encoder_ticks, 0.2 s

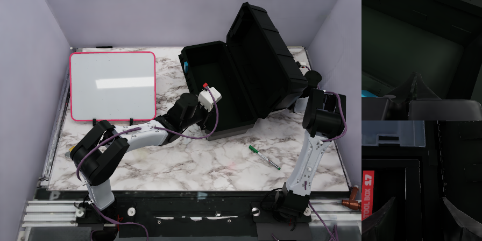R joints -17 132 71 65 -57 101, 530 -294 140, 76 65 3, -7 13 -99, 55. L joints -48 101 57 24 4 1, 338 -69 128, 58 -73 -35, -78 -62 0, 0. Camera -157 43 956, 48 0 -88, 0 -100 0
1855,3551,2854,2790,1398,3195,55,1507,3201,2697,2325,2093,2060,0

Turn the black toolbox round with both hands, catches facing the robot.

1856,3552,2858,2793,1435,3202,70,1509,3202,2693,2319,2095,2060,0
